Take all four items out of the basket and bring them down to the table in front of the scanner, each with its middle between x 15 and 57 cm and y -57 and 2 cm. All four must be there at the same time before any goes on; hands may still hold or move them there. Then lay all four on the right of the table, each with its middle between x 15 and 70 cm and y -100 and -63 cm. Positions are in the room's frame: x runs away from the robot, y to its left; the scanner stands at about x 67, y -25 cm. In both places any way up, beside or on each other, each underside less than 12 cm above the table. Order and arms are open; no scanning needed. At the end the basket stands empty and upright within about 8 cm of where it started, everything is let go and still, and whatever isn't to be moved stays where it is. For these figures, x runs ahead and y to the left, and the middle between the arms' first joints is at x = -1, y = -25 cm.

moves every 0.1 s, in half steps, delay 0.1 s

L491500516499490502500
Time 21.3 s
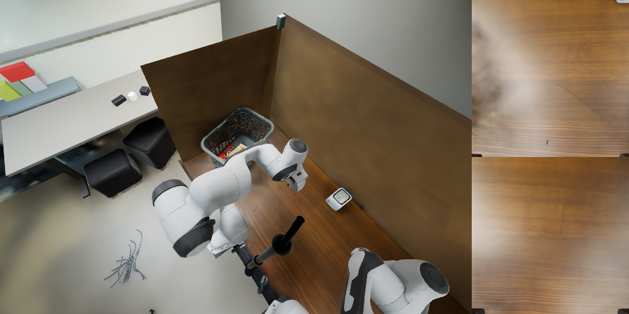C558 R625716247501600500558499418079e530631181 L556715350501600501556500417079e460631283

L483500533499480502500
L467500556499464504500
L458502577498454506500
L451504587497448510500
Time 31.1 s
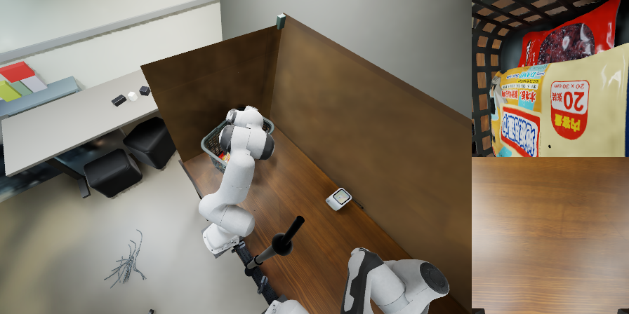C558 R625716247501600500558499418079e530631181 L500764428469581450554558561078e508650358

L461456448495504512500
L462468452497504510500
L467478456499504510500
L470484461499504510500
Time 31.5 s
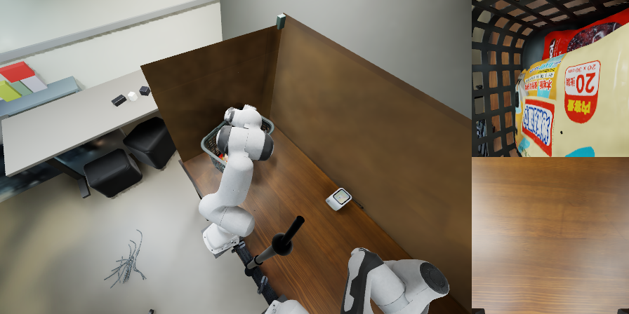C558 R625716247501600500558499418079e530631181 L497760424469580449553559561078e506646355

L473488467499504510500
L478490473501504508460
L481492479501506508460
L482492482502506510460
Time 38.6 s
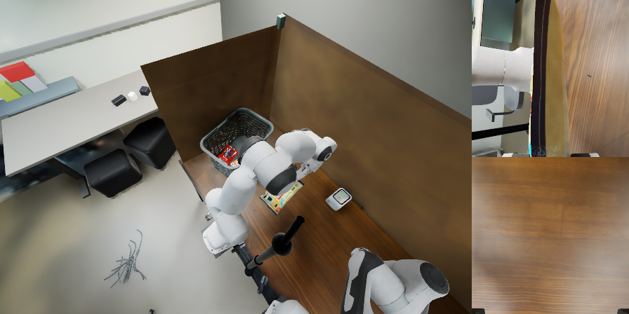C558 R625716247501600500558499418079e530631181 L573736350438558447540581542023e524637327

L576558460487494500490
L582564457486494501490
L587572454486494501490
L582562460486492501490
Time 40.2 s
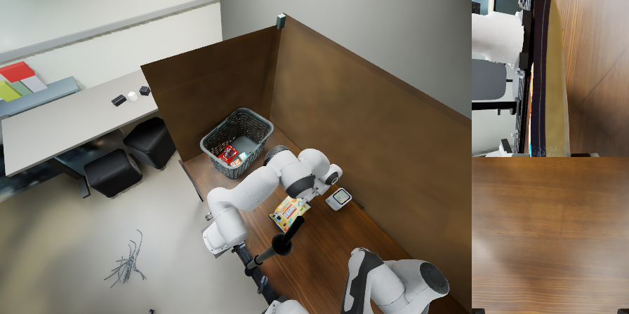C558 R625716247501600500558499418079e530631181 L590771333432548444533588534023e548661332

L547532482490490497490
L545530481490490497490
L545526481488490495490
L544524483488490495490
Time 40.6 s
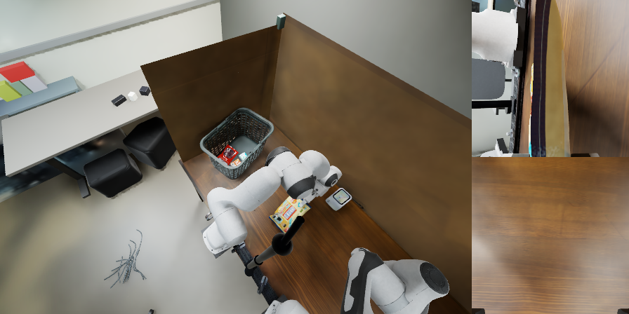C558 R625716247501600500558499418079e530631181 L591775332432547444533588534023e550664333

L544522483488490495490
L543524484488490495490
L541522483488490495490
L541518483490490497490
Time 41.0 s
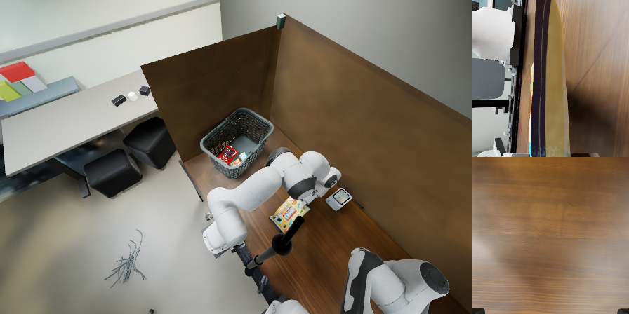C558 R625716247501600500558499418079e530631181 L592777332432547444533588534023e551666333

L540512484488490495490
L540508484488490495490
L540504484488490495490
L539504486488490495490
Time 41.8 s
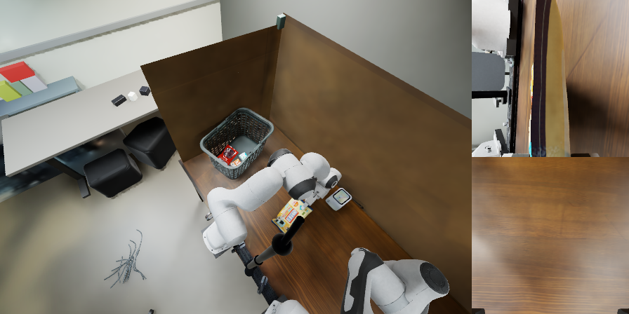C558 R625716247501600500558499418079e530631181 L596779329435546440533589532023e552669334

L507494504
L502492504
L497492503
L494494500
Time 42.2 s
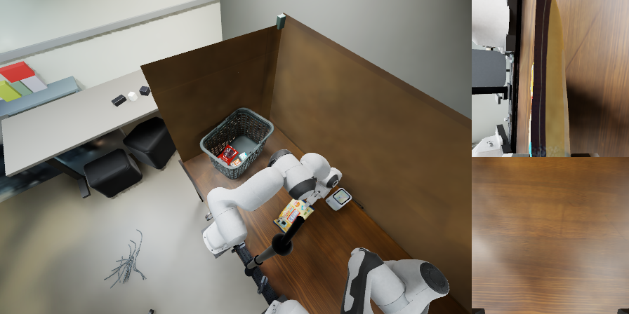C558 R625716247501600500558499418079e530631181 L597779330435545438533589531023e553671335

L496496499
L495496496
L495496496
L495496496
L496496499
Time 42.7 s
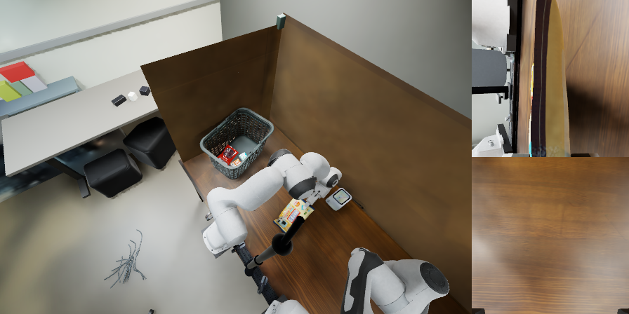C558 R625716247501600500558499418079e530631181 L597779330436545438533589531023e553670335

L496496499
L494496500
L494496500
L494496500
L496498499
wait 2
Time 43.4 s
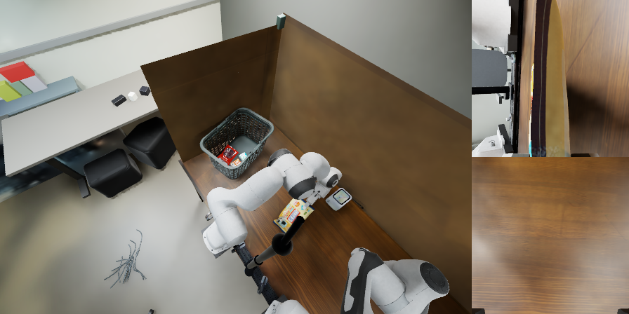C558 R625716247501600500558499418079e530631181 L597778330435545438532589531023e553670335

hold
L502504501
L502504501
L502504501500500500540
L502504501500502500540
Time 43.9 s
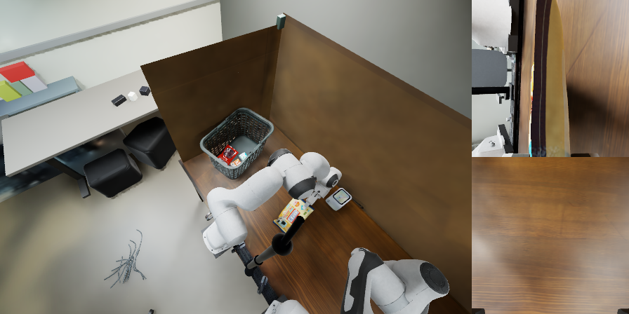C558 R625716247501600500558499418079e530631181 L596778330436545438533589531025e552669335

L502502501500502500540
L502502501500502500531
L502502501500502500513
L502502501500502500508
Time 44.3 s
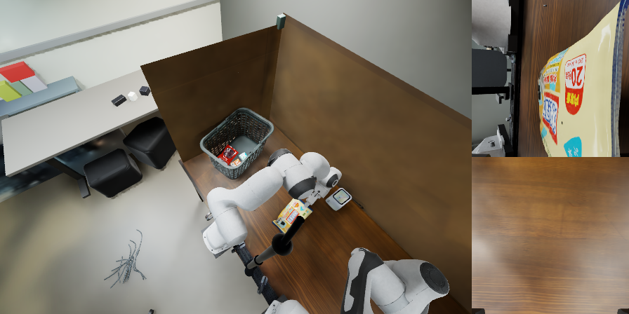C558 R625716247501600500558499418079e530631181 L596778330436545438533589531077e552669335

hold
hold
hold
L502514501507502492500
L500524500515500486500
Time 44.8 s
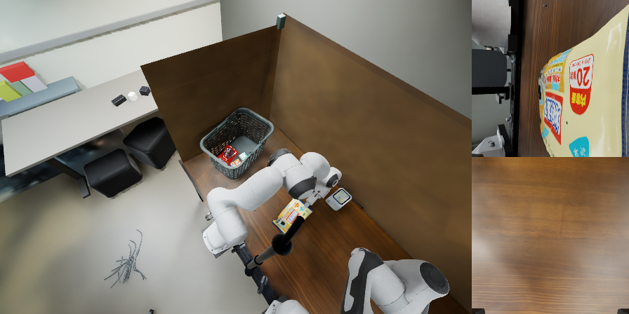C558 R625716247501600500558499418079e530631181 L597779330436546439533589532077e552669334

L497538500524500476500
L490544499530502468500
L495538506535502462500
L500528516537504460500
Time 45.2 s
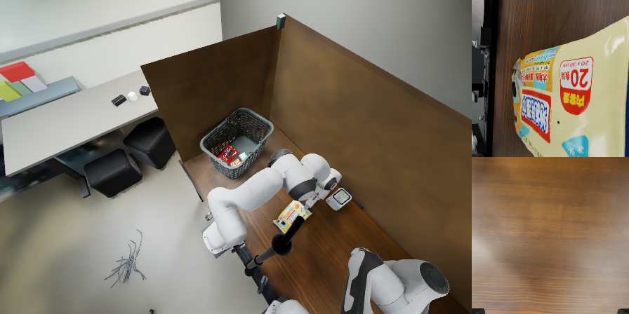C558 R625716247501600500558499418079e530631181 L599787330444562445544579544077e552666332

L517516536540506460500
L529506552540506460500
L515484566534506463500
L496466573527506468500
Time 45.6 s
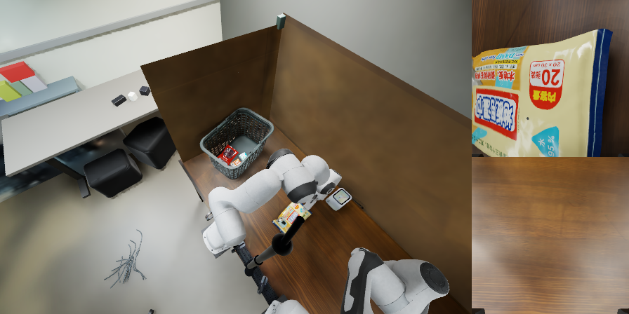C558 R625716247501600500558499418079e530631181 L605789336459581459558558557077e548659328

L458436580519506474500
L427414585514506481500
L407396584510506482500
L399388584507506482500
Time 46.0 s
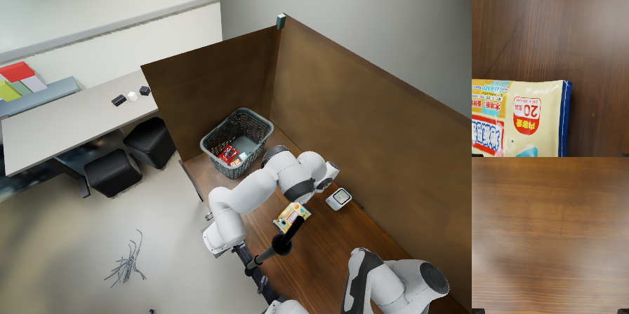C558 R625716247501600500558499418079e530631181 L600780348468588466564547561077e540650326

L395388582507506482500
L397392580507506482500
L397394577507508482500
L399396574507508485500
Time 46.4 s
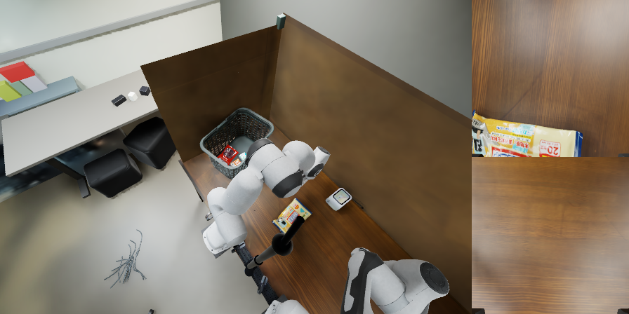C558 R625716247501600500558499418079e530631181 L588765360474591468568541562077e527639325

L401396576507508485500
L402396574506506487500
L401394576506506487500
L401394576506506487500
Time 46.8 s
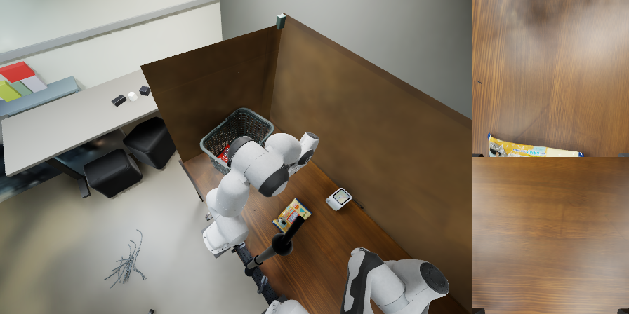C558 R625716247501600500558499418079e530631181 L576750373482594471571533562077e513631322

L401396576506508487500
L402396574506508487500
L401398576506508487500
L402402577506506487500
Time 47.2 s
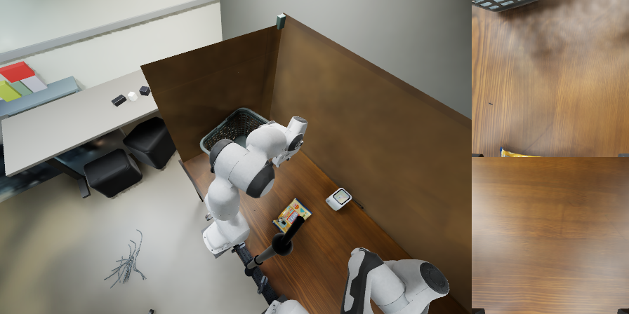C558 R625716247501600500558499418079e530631181 L561732387490596474575524562077e499627318

L409418572506506490491
L417434569505506491491
L425448565505506494500
L447466549504506498506
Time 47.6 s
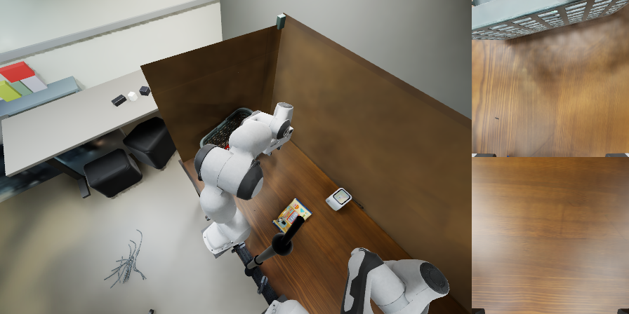C558 R625716247501600500558499418079e530631181 L548721397497597477577517562067e491625315

L444476552504506498500
L439482556504506498500
L428482565504506498500
L439484556504506498500
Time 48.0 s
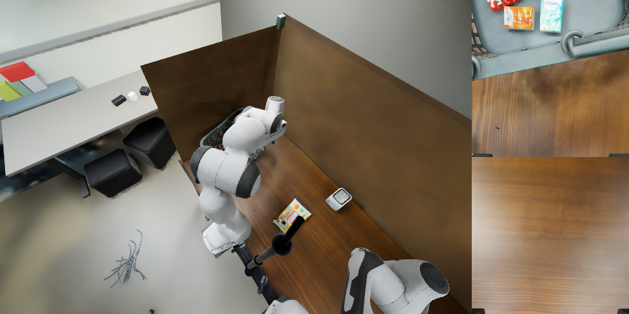C558 R625716247501600500558499418079e530631181 L541719403501598478578513561067e489625315

L436488559504506498500
L434494562504506498500
L428496568503506497500
L441500560
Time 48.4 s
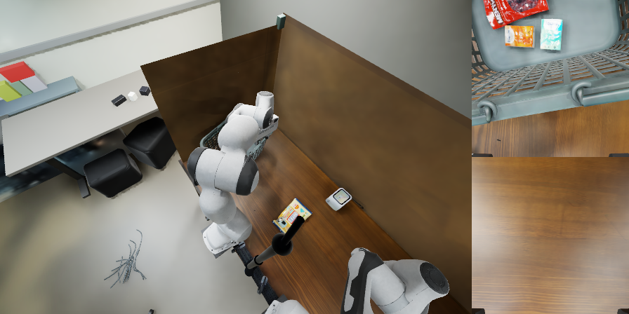C558 R625716247501600500558499418079e530631181 L533717409504598480579510561067e488625315

L440504564501504498500
L440506570503504497500
L435508579501504496500
L450508568
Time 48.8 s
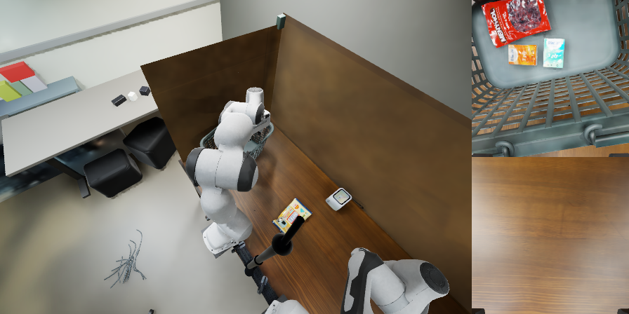C558 R625716247501600500558499418079e530631181 L521716417506598481580506560067e487626317

L450518570502502494500
L450528570502502491500
L446534575502502491500
L448556569502502491500
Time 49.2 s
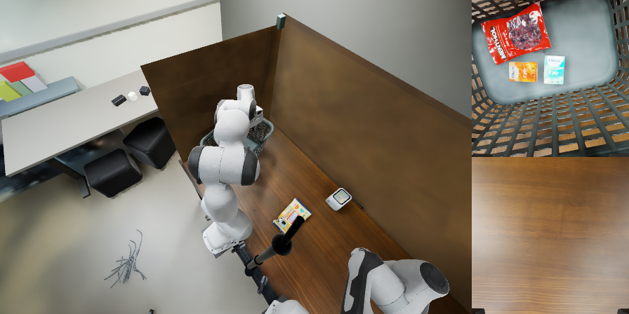C558 R625716247501600500558499418079e530631181 L513717424510598482581502559067e489627322

L456576563
L470580553
L486592541
L498600530
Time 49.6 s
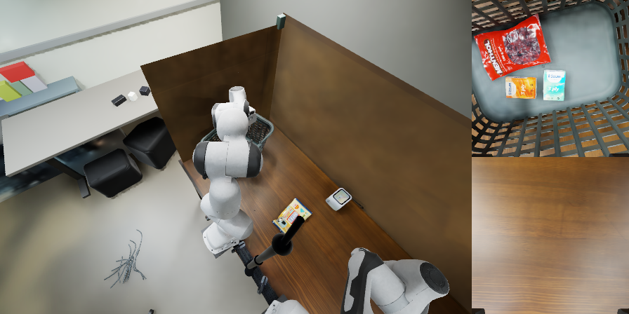C558 R625716247501600500558499418079e530631181 L507727429512598483581500559067e492629328

L502586523
L504592514
L506598508
L506578505
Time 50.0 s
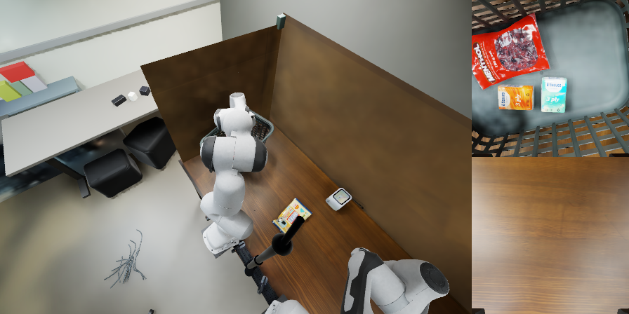C558 R625716247501600500558499418079e530631181 L507738431511598483581501559067e497631334

L506582502
L506586502
L506590502
L503594503
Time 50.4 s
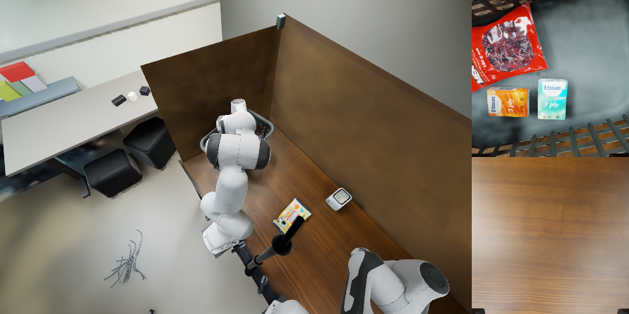C558 R625716247501600500558499418079e530631181 L509748430511598483581501559067e500634338

L502574504
L500568506
L502560507
L500552506
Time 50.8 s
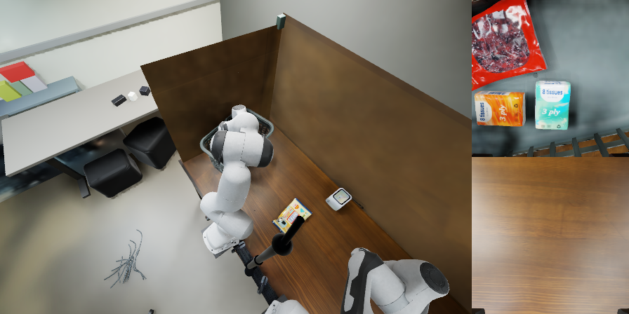C558 R625716247501600500558499418079e530631181 L510757430511598482581502559067e503636342

L500550506
L499548504
L499546504
L499542504
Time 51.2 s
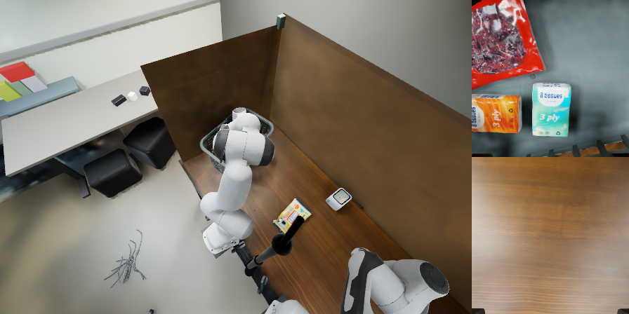C558 R625716247501600500558499418079e530631181 L510762429511598482581502559067e505638344

L499540504
L499538504
L499538504
L499536504
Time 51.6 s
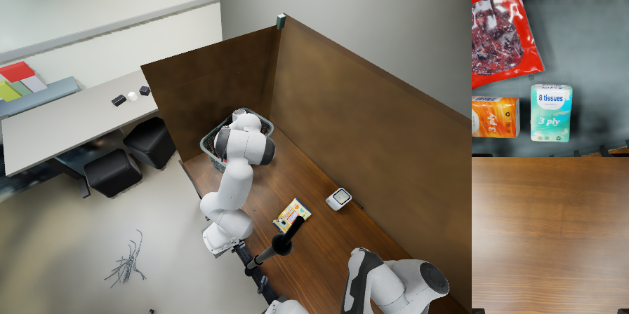C558 R625716247501600500558499418079e530631181 L510764429511598482581502559067e506639346

L499532504
L499526504
L498522506
L498520506
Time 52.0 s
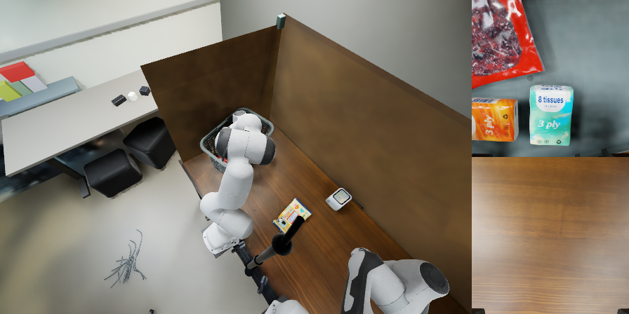C558 R625716247501600500558499418079e530631181 L510766429511598482581502559067e506640347

L498520506
L498520506
L499518504
L497514503
